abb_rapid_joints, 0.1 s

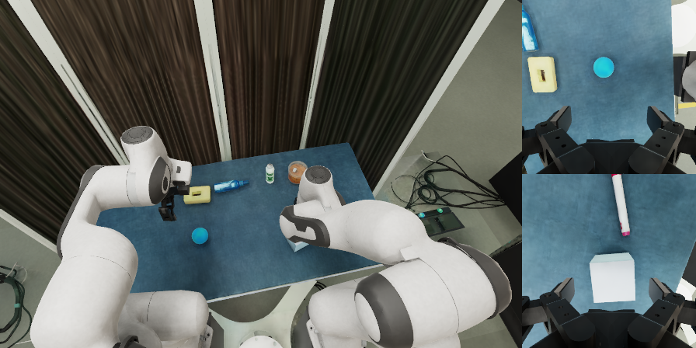R joints 11 -24 2 -171 0 147 37, 311 -182 134, 1 -1 -100, -93 -36 -1, 85. L joints 0 -41 0 -155 -1 112 45, 323 246 301, -2 -1 -100, -100 0 2, 85. Camera -140 -4 1143, 56 -3 -83, -6 -100 -1
T_ROB_R: MoveAbsJ [11.0,-23.8,2.5,-170.6,0.4,147.5,36.5], vmax, fine, tool0;
T_ROB_R: g_MoveTo 84.9;
T_ROB_L: MoveAbsJ [-0.1,-41.3,-0.4,-154.6,-1.0,112.4,45.4], vmax, fine, tool0;
T_ROB_L: g_MoveTo 85.0;

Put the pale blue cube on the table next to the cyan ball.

T_ROB_R: MoveAbsJ [12.8,-18.5,2.7,-171.4,1.5,152.7,35.3], vmax, fine, tool0;
